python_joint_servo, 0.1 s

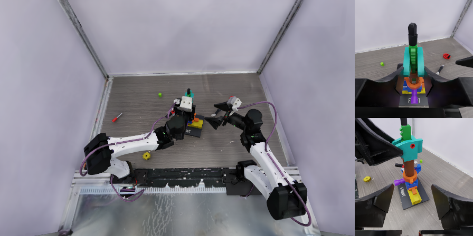R joints 8 47 27 20 -47 -1, 261 -139 249, 57 82 0, 82 -57 1, 88. L joints -66 83 54 30 -52 1, 289 -18 282, 97 -26 0, -26 -97 0, 42. Camera -164 11 956, 49 2 -87, -1 -100 -3
right.servo_j([0.148, 0.825, 0.471, 0.350, -0.813, -0.020])
right.gripper.move(0.088)
left.servo_j([-1.159, 1.449, 0.945, 0.516, -0.899, 0.016])
left.gripper.move(0.042)

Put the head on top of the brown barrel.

right.gripper.move(0.089)
left.servo_j([-1.165, 1.444, 0.947, 0.502, -0.909, 0.012])
left.gripper.move(0.000)
